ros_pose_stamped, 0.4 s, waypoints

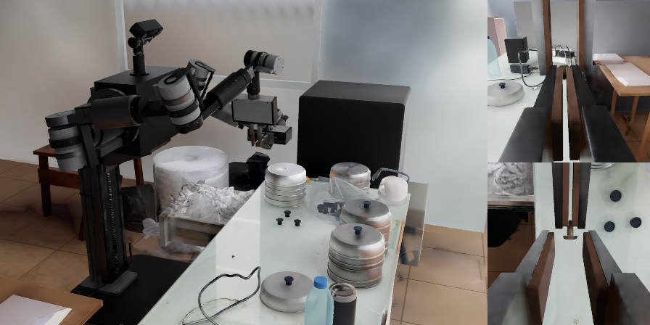R 465 -69 280, 0 20 -98, 100 0 0, 16. L 466 -44 267, -1 -100 0, -100 1 0, 2. Camera 1021 -1742 852, -32 88 -34, 94 34 0
right_pose: {position: {x: 0.4653, y: -0.0687, z: 0.2797}, orientation: {x: -0.702, y: -0.705, z: -0.069, w: 0.071}}
right_gripper: {position: 0.0161}
left_pose: {position: {x: 0.4660, y: -0.0437, z: 0.2672}, orientation: {x: 0.498, y: -0.502, z: 0.498, w: 0.501}}
left_gripper: {position: 0.0019}

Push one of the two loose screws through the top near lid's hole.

right_pose: {position: {x: 0.4658, y: -0.0750, z: 0.2784}, orientation: {x: -0.687, y: -0.686, z: -0.171, w: 0.170}}
right_gripper: {position: 0.0165}
left_pose: {position: {x: 0.4658, y: -0.0437, z: 0.2673}, orientation: {x: 0.498, y: -0.502, z: 0.498, w: 0.501}}
left_gripper: {position: 0.0004}
